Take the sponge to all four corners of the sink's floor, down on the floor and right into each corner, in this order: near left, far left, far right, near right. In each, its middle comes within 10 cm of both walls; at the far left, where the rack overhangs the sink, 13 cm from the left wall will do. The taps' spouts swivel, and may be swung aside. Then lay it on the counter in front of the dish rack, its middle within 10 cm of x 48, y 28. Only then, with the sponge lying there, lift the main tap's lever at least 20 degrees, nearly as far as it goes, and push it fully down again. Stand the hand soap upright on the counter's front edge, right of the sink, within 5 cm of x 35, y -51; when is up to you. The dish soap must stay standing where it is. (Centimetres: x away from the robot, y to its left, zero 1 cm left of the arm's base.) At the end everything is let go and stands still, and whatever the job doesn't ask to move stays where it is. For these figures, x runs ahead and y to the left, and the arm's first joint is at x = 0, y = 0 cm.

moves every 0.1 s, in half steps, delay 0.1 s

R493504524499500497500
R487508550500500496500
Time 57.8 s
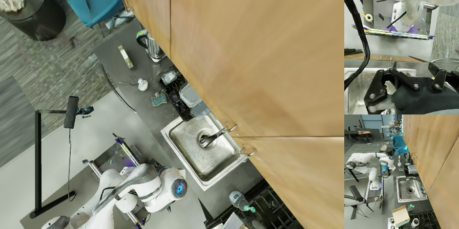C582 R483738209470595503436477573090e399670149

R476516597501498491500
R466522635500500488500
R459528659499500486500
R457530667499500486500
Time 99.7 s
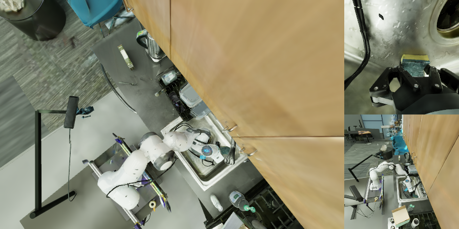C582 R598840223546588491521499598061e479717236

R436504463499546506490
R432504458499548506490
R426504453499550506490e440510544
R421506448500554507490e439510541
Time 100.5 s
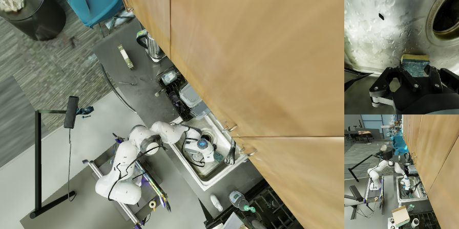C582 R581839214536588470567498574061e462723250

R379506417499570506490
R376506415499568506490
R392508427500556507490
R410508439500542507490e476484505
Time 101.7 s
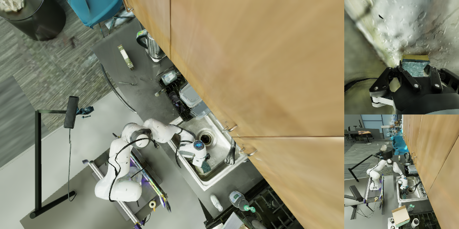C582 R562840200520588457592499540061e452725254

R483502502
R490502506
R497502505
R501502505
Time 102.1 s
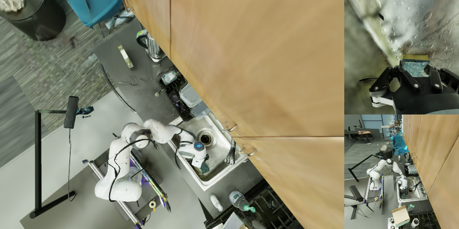C582 R560840199517589458592501538061e452723254

R504502505
R504502505
R504502505
R505500503
R505500503
R505500503
R505500503
R505500503
R504480509
R504458516501498498490
R495428532504494498490
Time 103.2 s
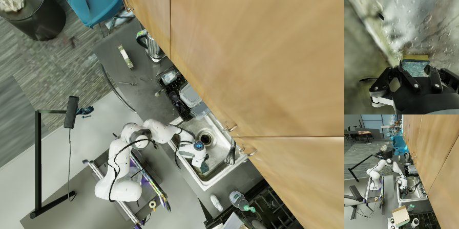C582 R560838202518589458592500539061e449721254

R485400542505490499490
R468388548510486499490
R454386552511484502490
R444394549513478505490
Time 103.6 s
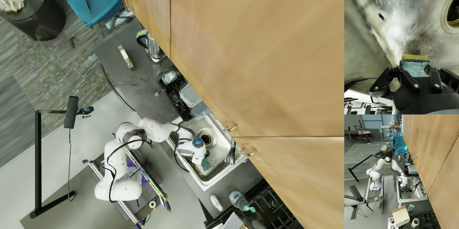C582 R559826209523590462590496544061e443713253

R440398544514474508490e424386459
R435406537515470511490
R433410533514466515490
R429418526513462517490
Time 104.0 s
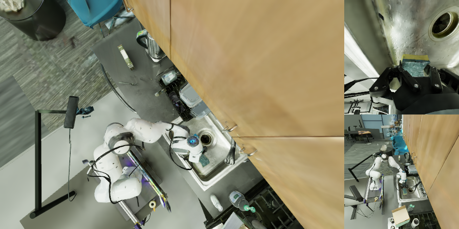C582 R552812217525592469583496555061e432700249

R429426524514460520490
R427434518515456522490
R428440516514456524490
R431448516512456523490
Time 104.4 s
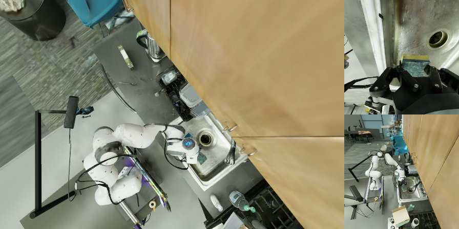C582 R543803221522595478571500570061e424688240

R434454518511456520490
R438462524512458516490e466434423
R442466529511460513490e464446431
R444472533508462509490
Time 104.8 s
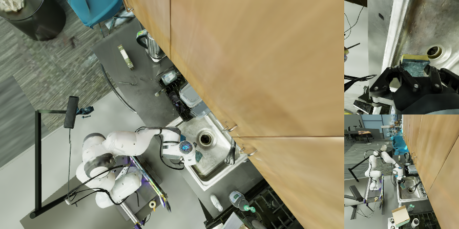C582 R534798225517597485556503583061e419679231

R448474535507462508490
R450476538506464506490
R454476540505464503490
R456478544505464499490
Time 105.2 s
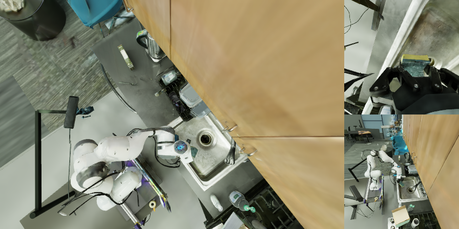C582 R525797231515598491542503591061e413674224

R457478547506464497490
R456480553506464494490
R459482559507464492490
R459484567509464489490
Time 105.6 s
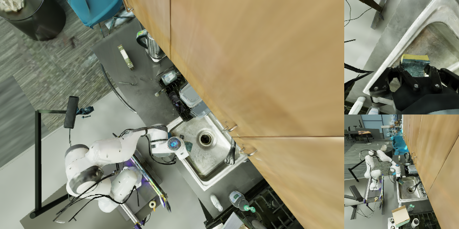C582 R515797238514599493525503597061e407673219

R460486574511462485490
R454488584510458483490
R447490592511456481490
R439492606512452479490
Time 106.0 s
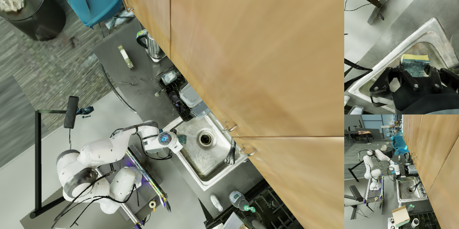C582 R504798252519598500503500600061e400672214

R432494615513448477490
R427496619511448476490
R426496621511446476490
R429492616511450476490
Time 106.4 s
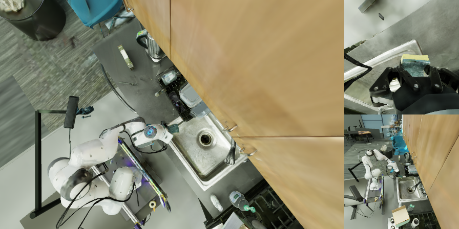C582 R491800267525597507480498598061e396672210

R433490613512452475490
R439486610512456475490
R440482609510458474490
R452486595508464477490
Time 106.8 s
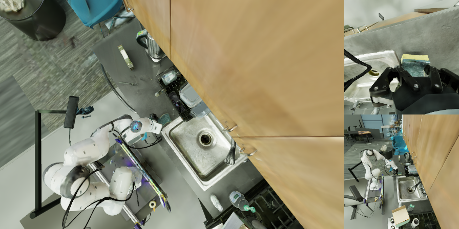C582 R478802282532593517457499590061e394673209

R463488585509468480490
R483498562507478483490
R501506547506486485490
R518514533504492489490
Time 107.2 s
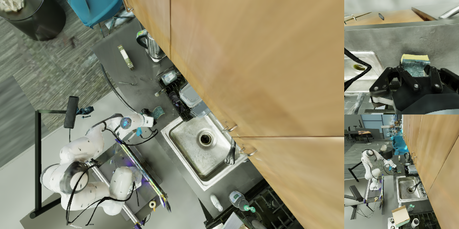C582 R468805292535591523445499584061e392675211

R526518527505496491490
R530518520504498493490
R530516515504500493490
R528506511504500493490
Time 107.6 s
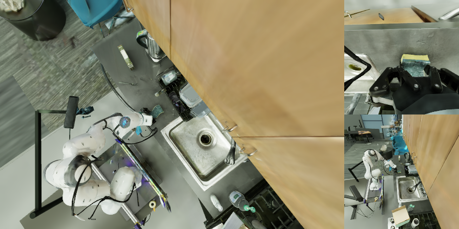C582 R468809294536590524445500583061e394676215

R527498509503498495490
R525496505
R523494504
R523494504
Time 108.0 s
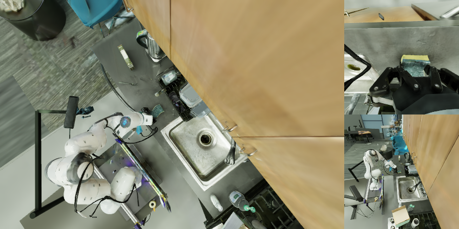C582 R468809295536590525444500583061e395676217

R523494504
R521494503
R516496500
R510498499
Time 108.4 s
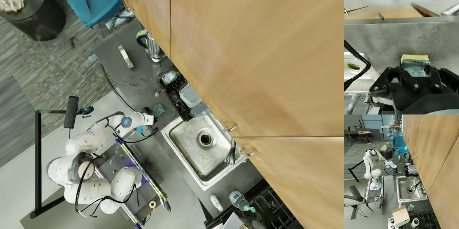C582 R471808295537590525444499583061e395677217

hold
hold
hold
hold
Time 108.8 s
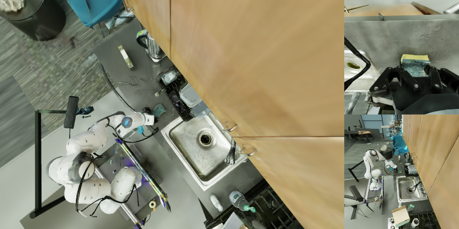C582 R471808295537589526444500583061e396677218

hold
R500500500501502498529
R500500500501502498529
R500500500499500497529
R500500500498500499522
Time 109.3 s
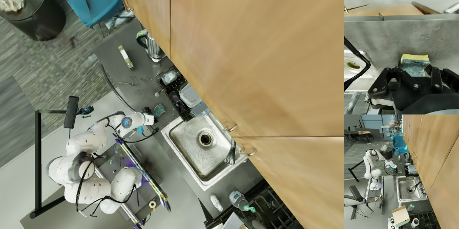C582 R471808295537589526444500583077e395677218

R500500500500500500513
hold
hold
hold
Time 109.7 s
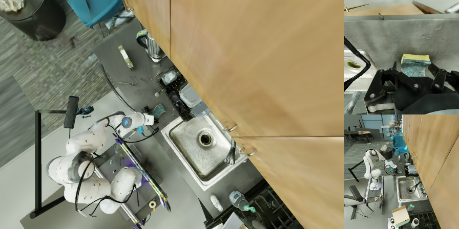C582 R472808295538589526444500583090e395677217

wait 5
R498490499
R498480499
R498468499
R496466495
R500464488497504501500
R504464484497506501500
